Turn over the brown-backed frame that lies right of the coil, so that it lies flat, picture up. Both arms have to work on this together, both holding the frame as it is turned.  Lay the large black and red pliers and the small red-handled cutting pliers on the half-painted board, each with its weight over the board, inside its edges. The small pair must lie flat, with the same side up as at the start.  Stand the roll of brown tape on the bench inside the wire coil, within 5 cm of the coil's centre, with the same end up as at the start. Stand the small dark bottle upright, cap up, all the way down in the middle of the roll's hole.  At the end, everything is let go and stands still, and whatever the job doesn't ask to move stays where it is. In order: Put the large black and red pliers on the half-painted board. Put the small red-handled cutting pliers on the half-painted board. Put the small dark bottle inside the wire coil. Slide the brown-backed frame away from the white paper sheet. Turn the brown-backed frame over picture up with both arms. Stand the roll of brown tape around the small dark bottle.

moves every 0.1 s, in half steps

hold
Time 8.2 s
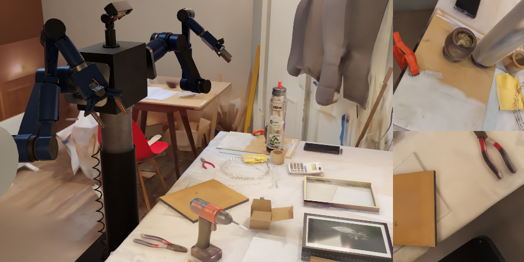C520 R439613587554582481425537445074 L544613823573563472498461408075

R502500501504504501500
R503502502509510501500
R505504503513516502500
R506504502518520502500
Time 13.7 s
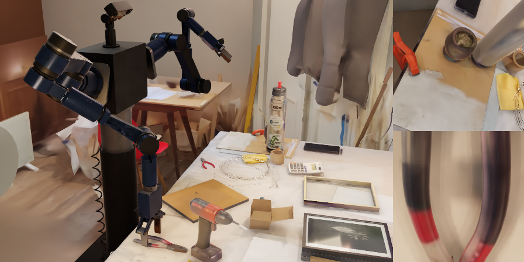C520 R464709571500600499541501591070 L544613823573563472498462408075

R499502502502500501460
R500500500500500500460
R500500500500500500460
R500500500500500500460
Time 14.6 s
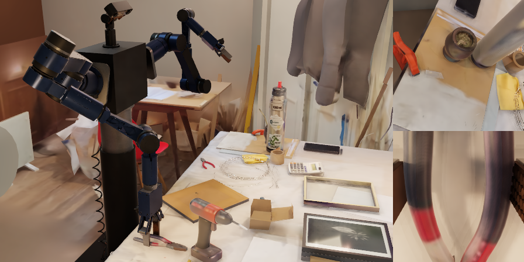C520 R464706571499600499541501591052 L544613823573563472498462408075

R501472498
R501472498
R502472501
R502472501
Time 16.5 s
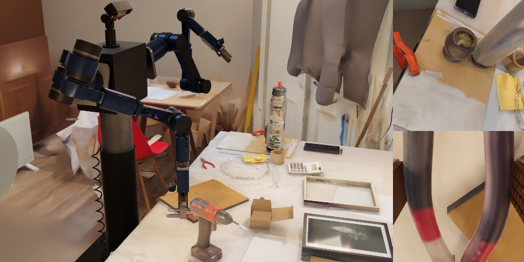C520 R491700606500600507491493599052 L544613823573563472498462408075

R575486662504442498490
R561484672502440497490
R549480669501442496490
R532480672499442497490
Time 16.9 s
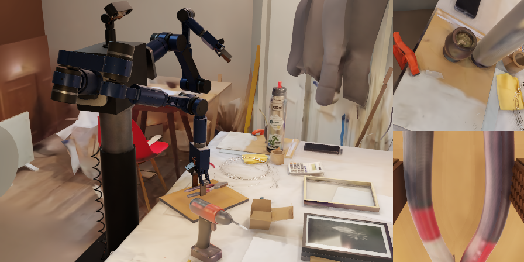C520 R503696641499600507449493586052 L544613823573563472498462408075

R516480667497444498490
R506478658496446495490
R493480644496450495490
R486484625495456497490
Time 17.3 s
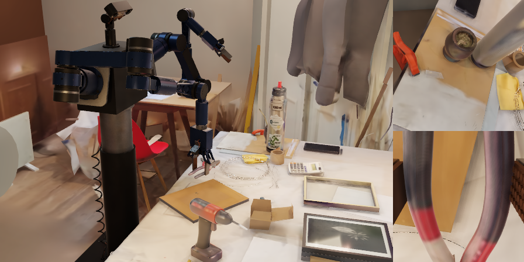C520 R504692672500600504420497560052 L544613823573563472498462408075

R482486606494462498490
R481490583494468498490
R483492561497476498490
R488496536498488499490
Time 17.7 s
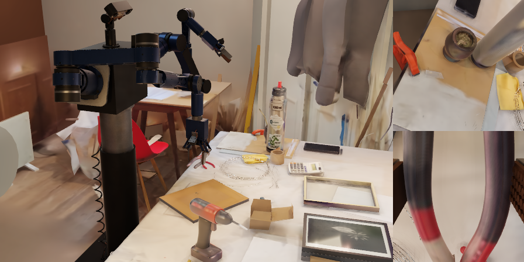C520 R500690688500600500410500543052 L544613823573563472498462408075

R497500512
hold
hold
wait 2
L502498501
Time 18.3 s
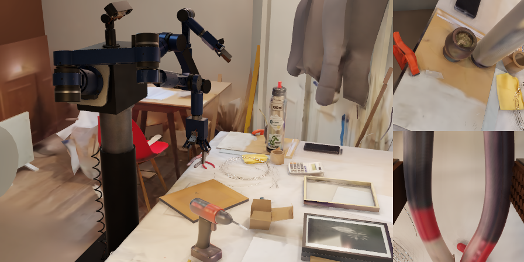C520 R500690689500600500409500542052 L544613823573563473498462408075

L506494506500496500500
L511488512500494500500
L517480518501492498500
L520472520501490498500
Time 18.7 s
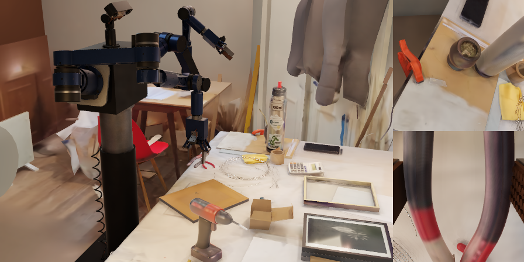C520 R500690689500600500409500542052 L547609826575562476503461408075

L524466518501488498500
L528460516501488498500
L531456508500488500500
L534454496498490499500
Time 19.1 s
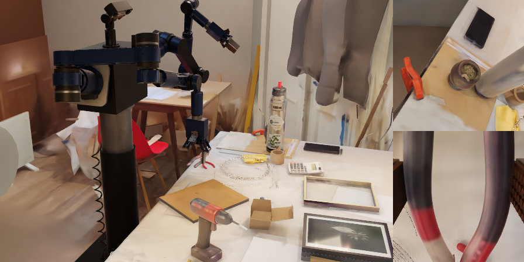C520 R500690689500600500409500542052 L553600828577561483511460409075

L535456483500492500500
L535460466498492503500
L535466447497496505500
L537478426494498508500
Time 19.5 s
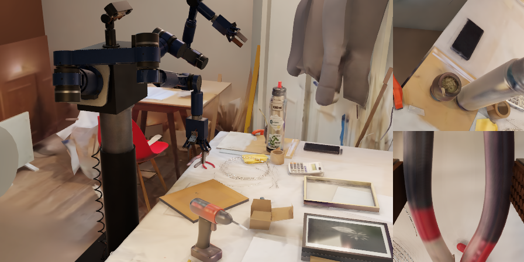C520 R500690689500600500409500542052 L561591818577562484517456412075

L535494408491498513500
L530514390491498518500
L523536376490500522500
L512558366488500528500
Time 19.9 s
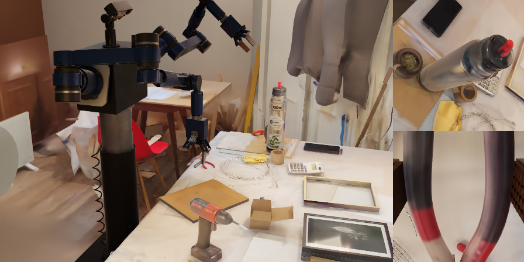C520 R500690689500600500409500542052 L567595794568570478525450417075

L500578359486498532500
L486600351486496536500
L469618352487494542500
L453630361487492544500
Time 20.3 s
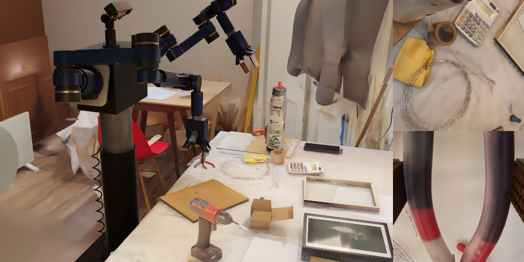C520 R500690689500600500409500542052 L563616762547583471543449426075

L437642364485490548500
L423640377488486547500
L411638388491484549500
L399636395491482549500
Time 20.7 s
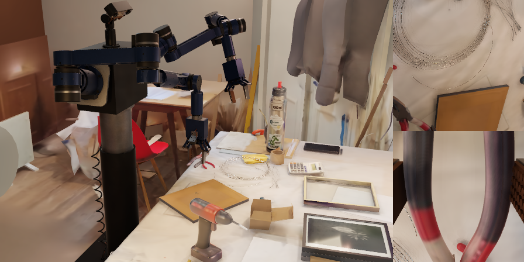C520 R500690689500600500409500542052 L546645735519592466568462437075

L394628410493480546500
L391616423496482545500
L394600432498482542500
L404582446498484535500
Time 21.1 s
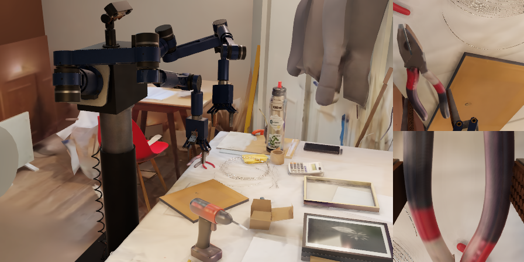C520 R500690689500600500409500542052 L525667719495593463585485450075

L416568456499486531500
L428552467501488524500
L446536476499490519500
L470520487501496510500
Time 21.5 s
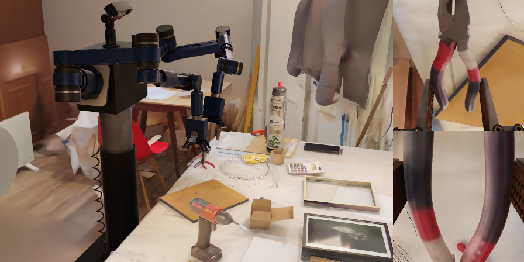C520 R500690689500600500409500542052 L512677713483591462590499457075

L489510495
L497502498
hold
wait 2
L496526485
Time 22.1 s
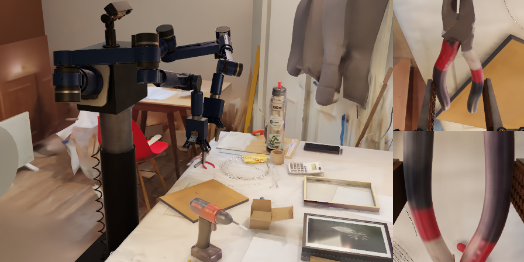C520 R500690689500600500409500542052 L511678712482591462590500457075

L482574462498500503500
L473584461
L482542483
L494508498
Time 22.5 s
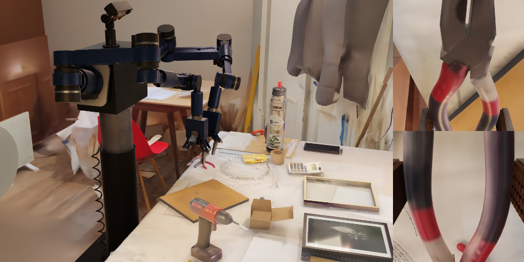C520 R500690689500600500409500542052 L507690706481590462590501457075

hold
hold
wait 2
L498500499498500499460
L498502499498500499460
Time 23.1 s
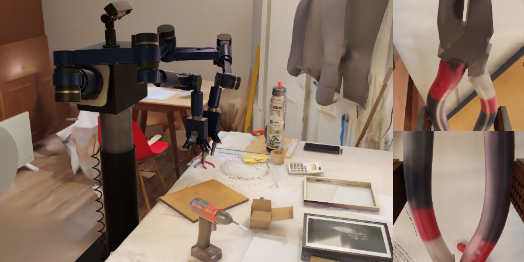C520 R500690689500600500409500542052 L507690706481590461590500457056

L500502500500500500460
L500500500500500500460
L500500500500500500472
L500500500500500500475
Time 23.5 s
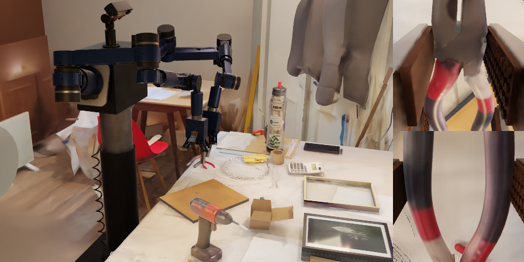C520 R499690689500600500409500542052 L507690706481590461590500457026

L500500500500500500475
L500500500500500500475
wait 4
R500500500500500500516
R500498500500500500516
R500498500500500500515
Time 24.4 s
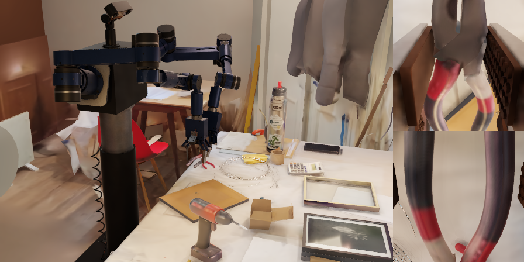C520 R500690689500600500409500542063 L507690706481590461590500457026

R500500500500500500506
hold
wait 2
R498492499500500500510
R498484496500500500510
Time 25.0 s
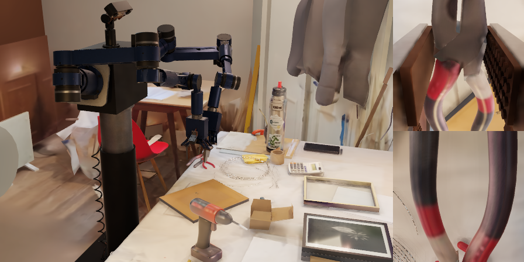C520 R500689689500600500409500542070 L507690706481590461590500457026

R499480494500500500507
R499480494
R499480494
R499480494
